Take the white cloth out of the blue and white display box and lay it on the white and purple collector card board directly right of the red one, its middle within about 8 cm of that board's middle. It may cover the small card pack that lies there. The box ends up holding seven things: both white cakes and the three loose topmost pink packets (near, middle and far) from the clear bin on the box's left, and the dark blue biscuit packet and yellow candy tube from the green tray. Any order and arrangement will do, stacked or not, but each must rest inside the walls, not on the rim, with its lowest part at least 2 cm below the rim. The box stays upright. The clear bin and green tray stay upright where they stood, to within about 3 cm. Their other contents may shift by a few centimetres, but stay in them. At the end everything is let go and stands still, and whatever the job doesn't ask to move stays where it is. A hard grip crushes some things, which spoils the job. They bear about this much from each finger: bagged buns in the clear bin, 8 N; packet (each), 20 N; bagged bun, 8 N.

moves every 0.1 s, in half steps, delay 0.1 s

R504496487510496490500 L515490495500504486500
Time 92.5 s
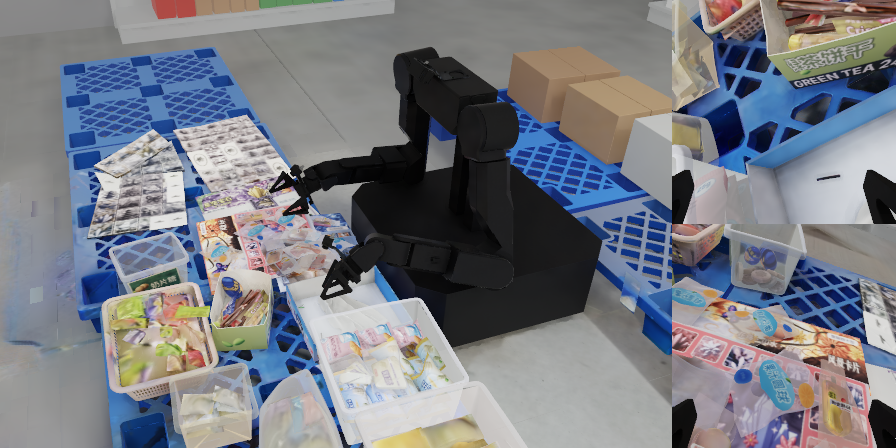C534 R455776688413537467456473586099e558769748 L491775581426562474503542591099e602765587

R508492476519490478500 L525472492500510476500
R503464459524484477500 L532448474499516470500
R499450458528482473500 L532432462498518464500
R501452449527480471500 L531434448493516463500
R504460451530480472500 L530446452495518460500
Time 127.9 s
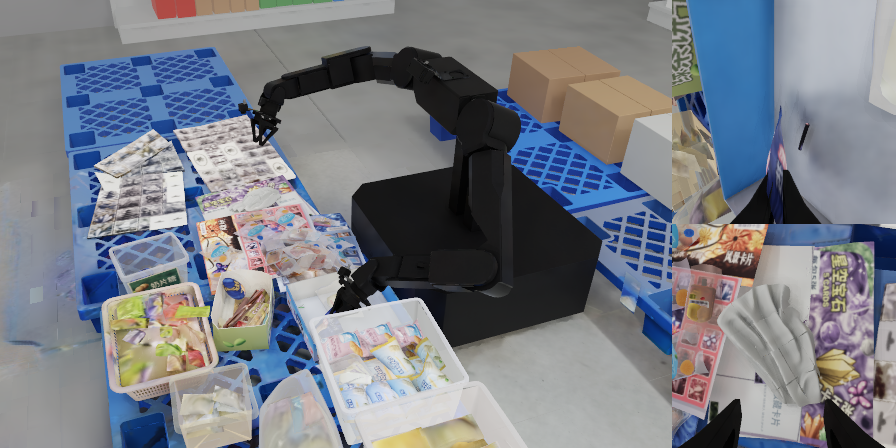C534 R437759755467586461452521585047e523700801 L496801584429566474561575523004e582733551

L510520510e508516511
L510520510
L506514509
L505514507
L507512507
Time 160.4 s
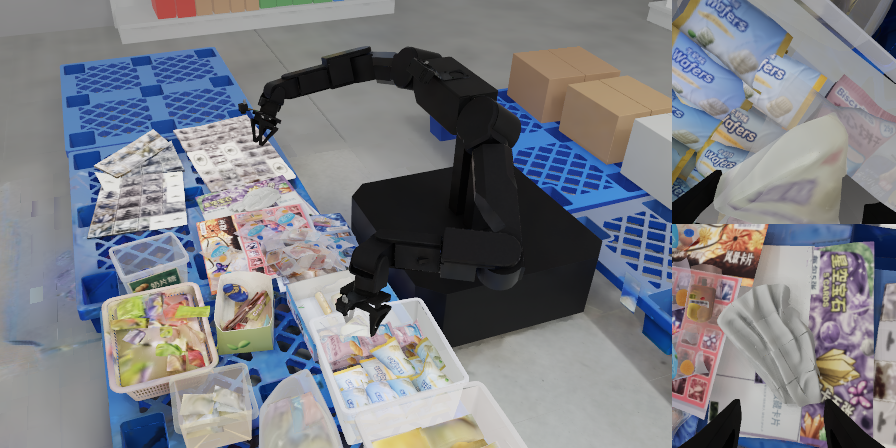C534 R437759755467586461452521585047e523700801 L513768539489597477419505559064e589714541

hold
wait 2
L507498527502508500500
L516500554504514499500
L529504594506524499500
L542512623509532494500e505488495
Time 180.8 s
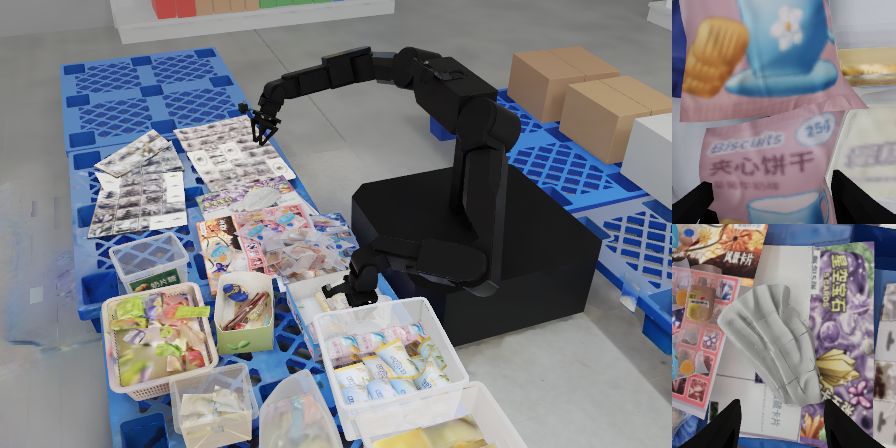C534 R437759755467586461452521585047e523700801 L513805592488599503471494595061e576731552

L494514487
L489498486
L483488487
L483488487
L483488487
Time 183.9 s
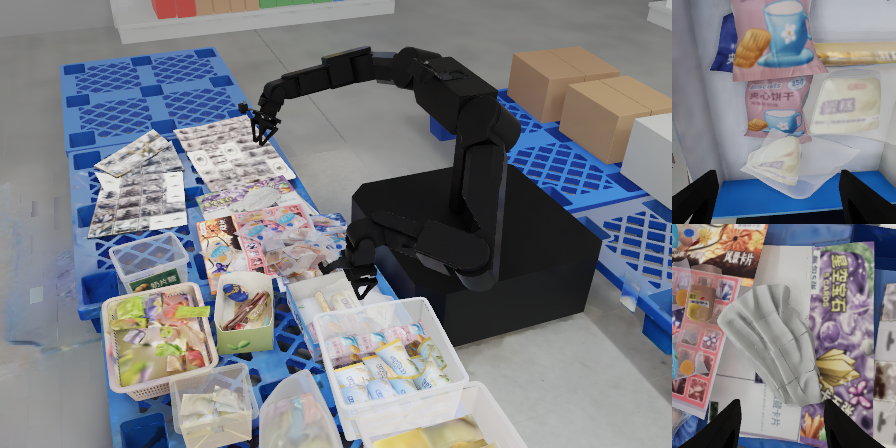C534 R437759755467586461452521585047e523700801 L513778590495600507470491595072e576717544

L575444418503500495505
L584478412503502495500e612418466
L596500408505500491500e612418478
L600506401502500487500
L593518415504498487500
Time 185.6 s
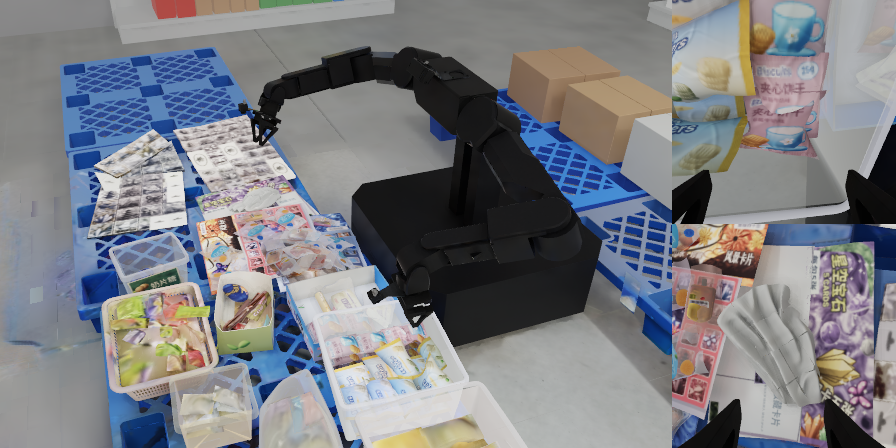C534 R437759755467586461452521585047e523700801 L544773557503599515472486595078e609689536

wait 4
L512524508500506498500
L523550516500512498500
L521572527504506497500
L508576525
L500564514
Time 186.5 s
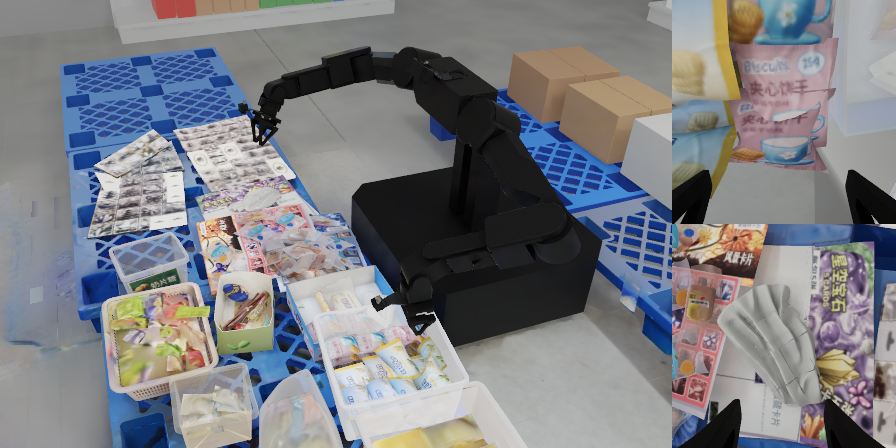C534 R437759755467586461452521585047e523700801 L547783560503599515477486596078e608693536

L501554506
L502544498
L502542498
L502524502
L503510506
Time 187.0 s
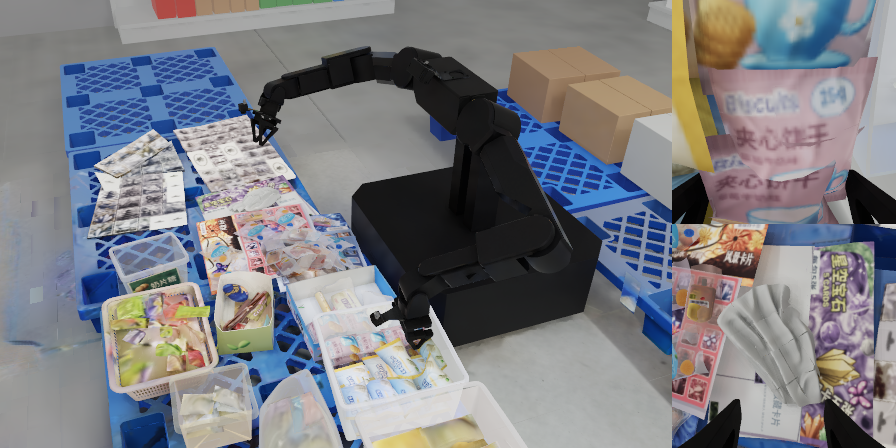C534 R437759755467586461452521585047e523700801 L547795561503599515476486596078e604700537

L499500506500502500495
L499500504500502500495
L499500506502502500495
L499498504502500500495
L497498505500500500495
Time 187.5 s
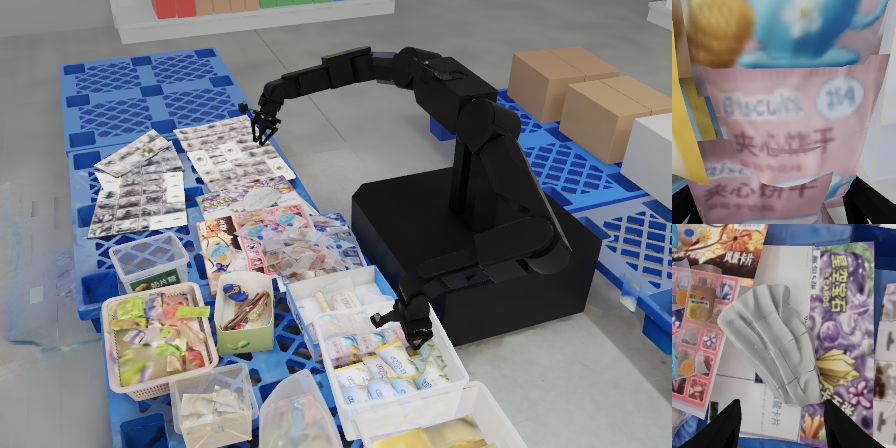C534 R437759755467586461452521585047e523700801 L547796561504599515477487596072e604701537

L496498503500500500495
L496500503502500502495
L496500503500500502495
L498498502500500500495
L498498502500500500507
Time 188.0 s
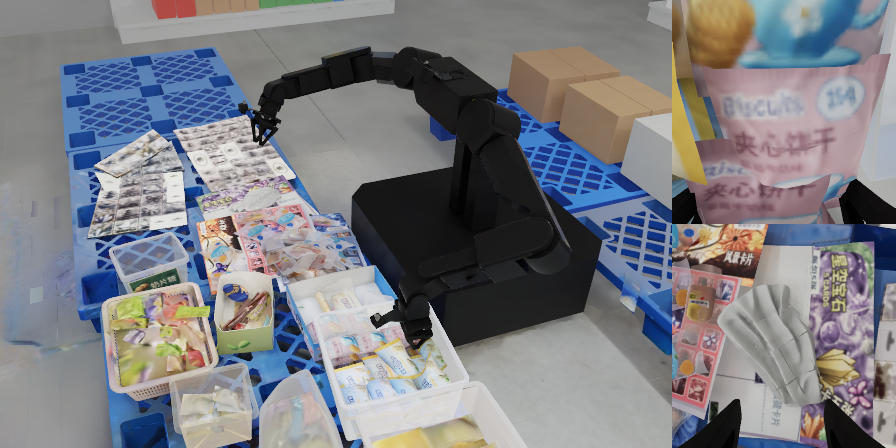C534 R437759755467586461452521585047e523700801 L547796561504599515477487596068e604701537

hold
hold
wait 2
L500474498
L500446498
L498406500
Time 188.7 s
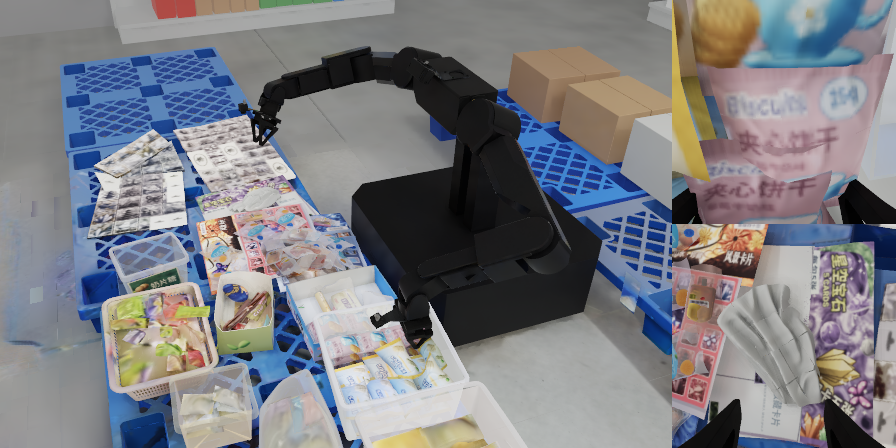C534 R437759755467586461452521585047e523700801 L547795562506599515476487596067e604700537

L497380492
L480378516497500505500
L467388544497500507500
L452426594499504508500
L444462620497504507500
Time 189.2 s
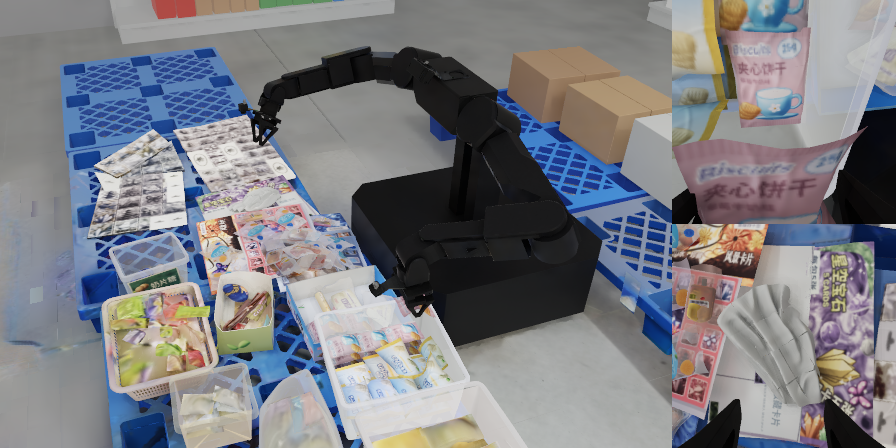C534 R437759755467586461452521585047e523700801 L545771566508599513471490595067e605693537

L438486645503506506500
L446490642503506504500
L452508628498504502500
L453524624498504502500
L463558610500504498500
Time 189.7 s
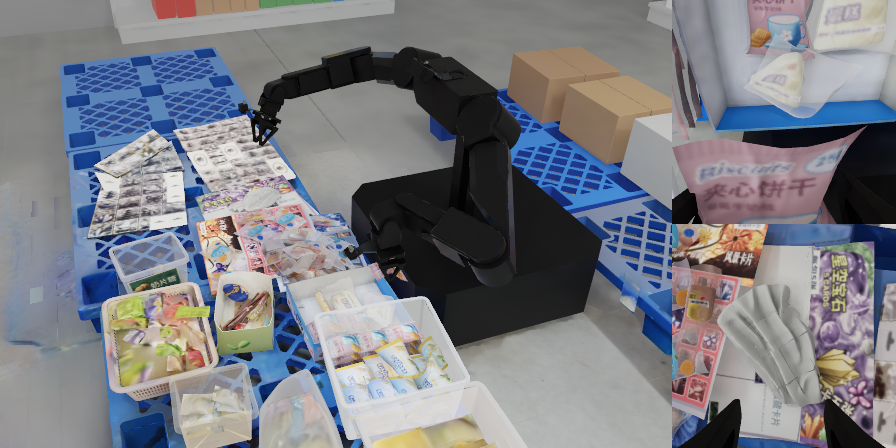C534 R437759755467586461452521585047e523700801 L531770598505599510469492595067e578713542

L465580589498500498500e400562564
L470604562493494495500e434566564
L476610549491496495500
L489616530497494494500
L502618512499496494500
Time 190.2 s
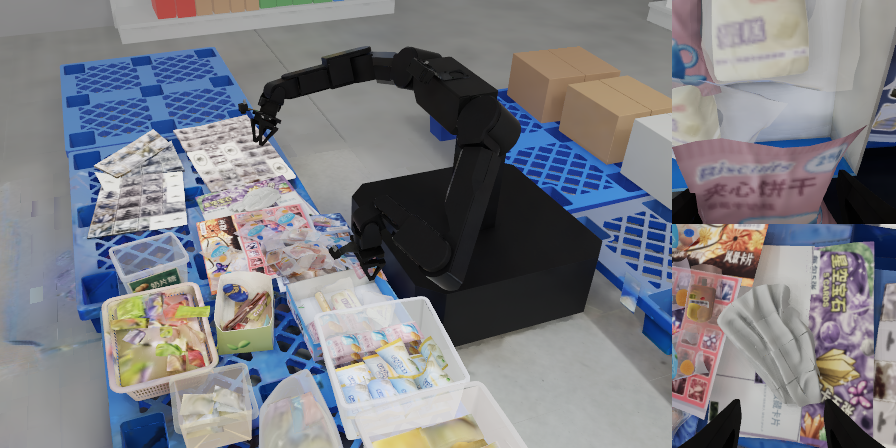C534 R437759755467586461452521585047e523700801 L522791620504600509471493595067e557730558

L500592490495492497500
L499570480495492497500
L494546489
L498538490
L501522492
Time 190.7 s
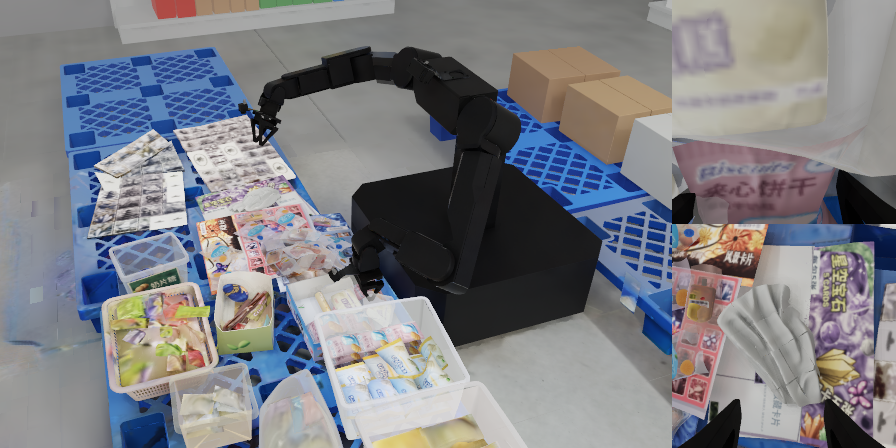C534 R437759755467586461452521585047e523700801 L522810621506600508470494595067e562741564

L501510494
L499502494
L499502494
L501502492
L499502494
L501502494
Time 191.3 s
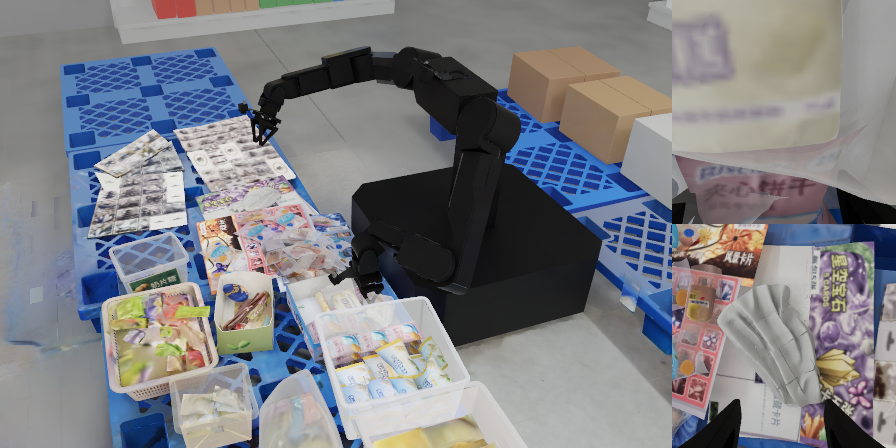C534 R437759755467586461452521585047e523700801 L522811620506600508469495595067e562742565

L503502493
L501502496
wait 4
L500500500500500500514
L500500500500500500509
hold
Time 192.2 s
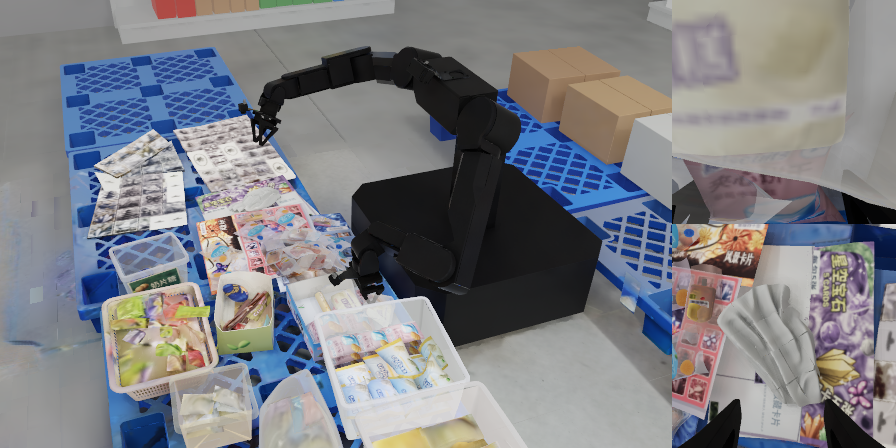C534 R437759755467586461452521585047e523700801 L522812620506600508469495595072e563742565

hold
hold
hold
L502474500
L502450500
L494412499
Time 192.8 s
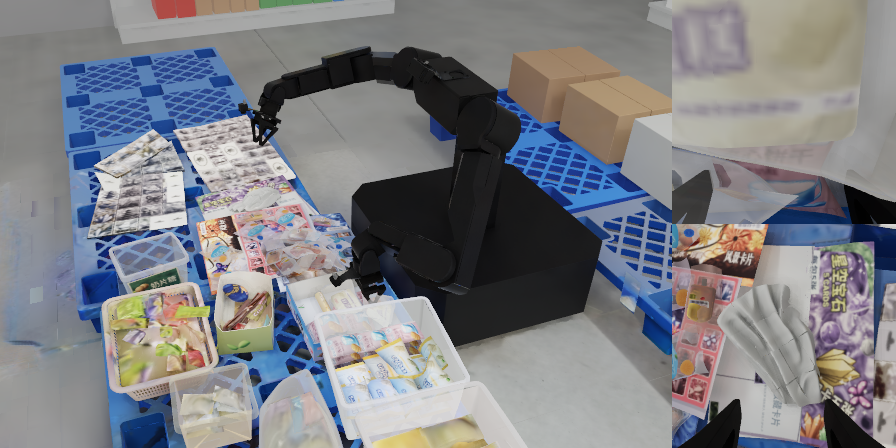C534 R437759755467586461452521585047e523700801 L524810620509599508467496594076e562740564

L480382491499504506500
L466372478493506519500
L464376470487508529500
L474392466486508525500
L472404468488510522500
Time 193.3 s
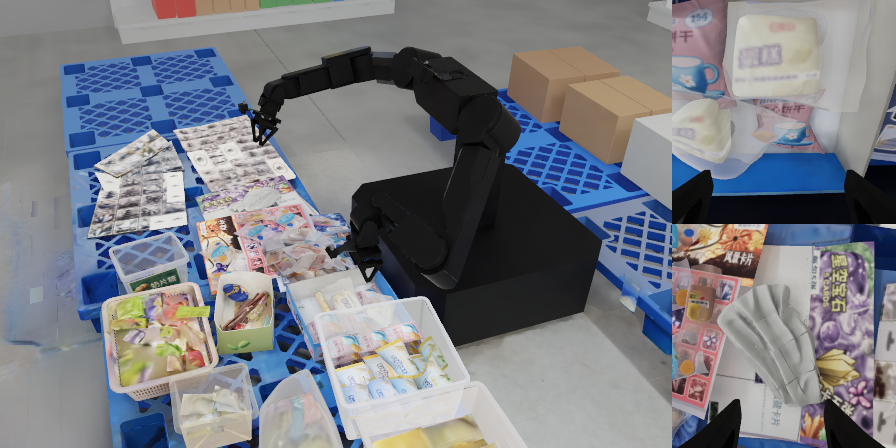C534 R437759755467586461452521585047e523700801 L518784615498600502467498594076e554726557

L479432475489506516500
L489452482492504512500
L499476492497504505500
L501488494
L501492496
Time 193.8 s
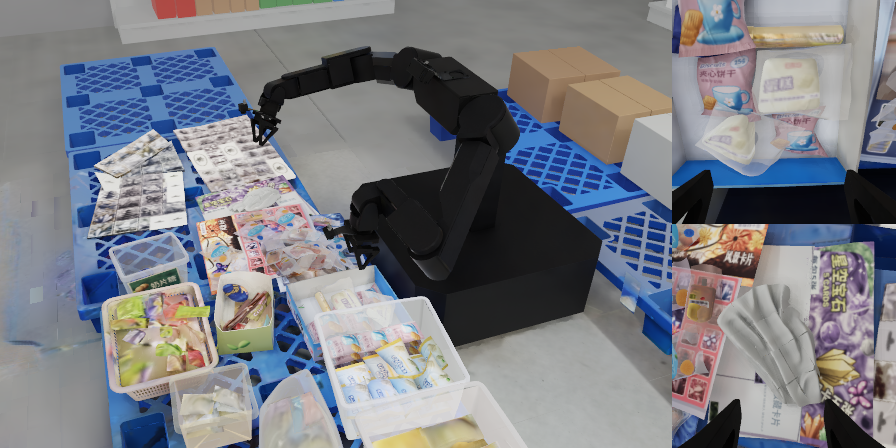C534 R437759755467586461452521585047e523700801 L514772610488599496470500595076e550715554

L500492498
L500492498
L500494498
hold
hold
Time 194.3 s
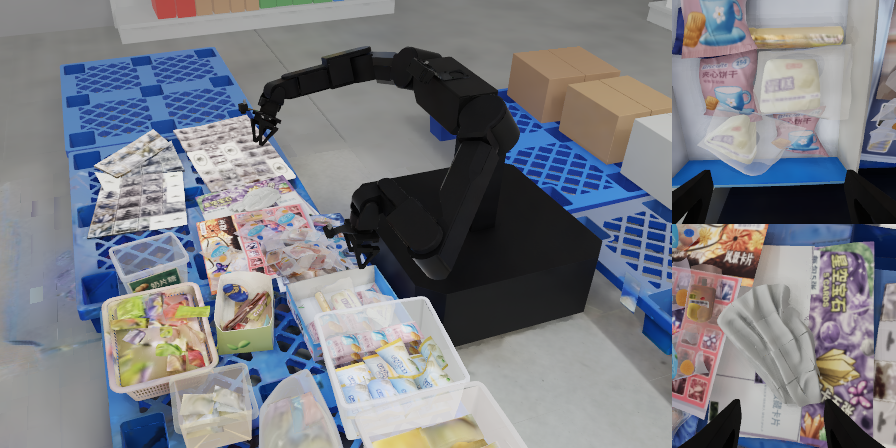C534 R437759755467586461452521585047e523700801 L514772610488599495470501595076e550715554

hold
hold
hold
hold
hold
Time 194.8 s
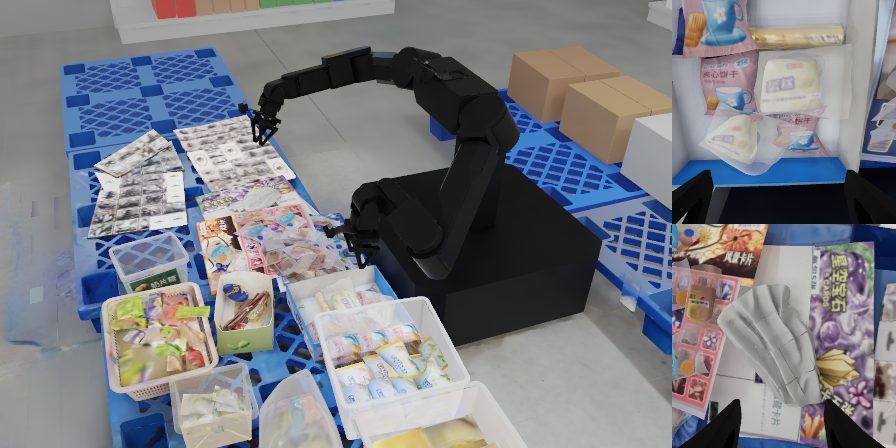C534 R437759755467586461452521585047e523700801 L514771610488599495470501595076e550714554

hold
hold
hold
hold
hold
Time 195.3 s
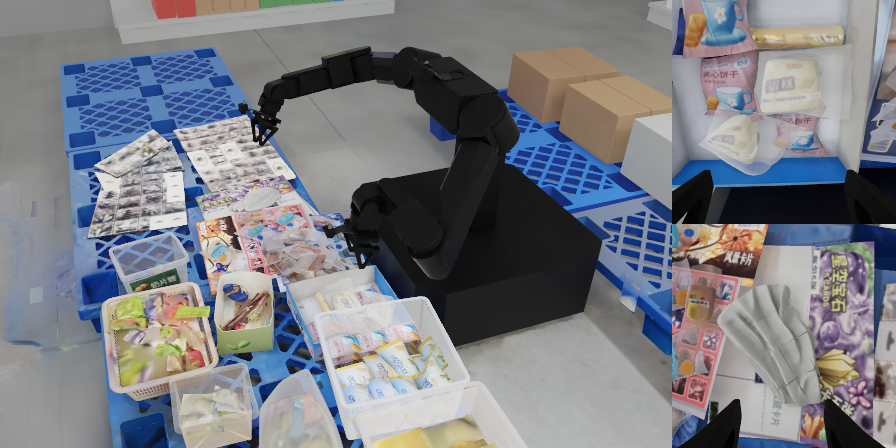C534 R437759755467586461452521585047e523700801 L514771610487599495470501595076e550714554

hold
hold
hold
hold
hold
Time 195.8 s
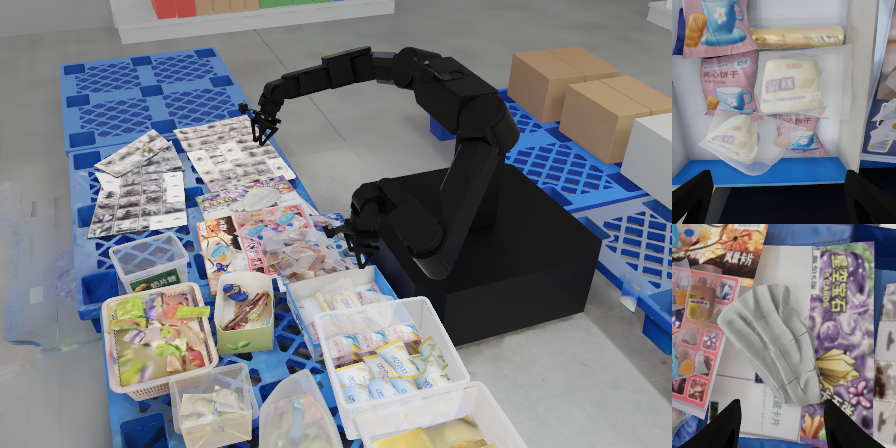C534 R437759755467586461452521585047e523700801 L514771610487599495470501595076e550714554

done
